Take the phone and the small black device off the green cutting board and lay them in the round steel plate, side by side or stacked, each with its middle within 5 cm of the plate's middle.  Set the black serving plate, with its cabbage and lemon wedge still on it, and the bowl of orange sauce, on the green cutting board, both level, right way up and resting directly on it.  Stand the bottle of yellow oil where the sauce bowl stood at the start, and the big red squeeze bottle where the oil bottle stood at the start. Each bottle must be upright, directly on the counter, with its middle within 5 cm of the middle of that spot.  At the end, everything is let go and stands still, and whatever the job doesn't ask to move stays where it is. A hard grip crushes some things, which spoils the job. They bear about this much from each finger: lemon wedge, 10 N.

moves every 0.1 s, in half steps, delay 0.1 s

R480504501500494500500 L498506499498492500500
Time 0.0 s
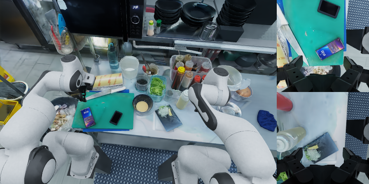C559 R598719359499600500488499401085e585634241 L422721375501600497492497400085e410634259

R459506501500488500500 L495512497499484502500
R416512501500478500500 L491526496495464503500
R382520503500468500500 L486538493493450506500
R344528502500460502500 L479556491490432509500
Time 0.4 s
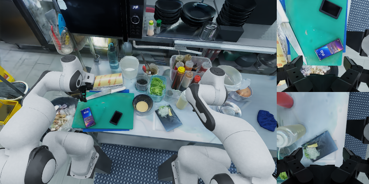C559 R592719359500600499494499400085e586634241 L421721375501600496501496400085e411634259

R326536502500454502500 L477570489488422509500
R316544502500450502500 L475580491486412510500
R314548503499450502500 L475584491486408510500
R314554505496448501500 L478584493485408508500
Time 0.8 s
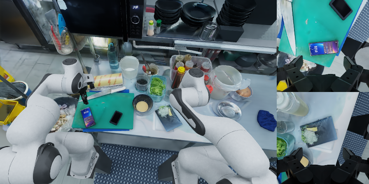C559 R568721359501600502517502401085e589633243 L418728373498600492540494408085e416633262

R317558506494448501500 L478584493485406508500
R316560511494448501500 L477582491485406508500
R313564515492448502500 L477582491485406508500
R313572515493450504500 L479582491485406508500
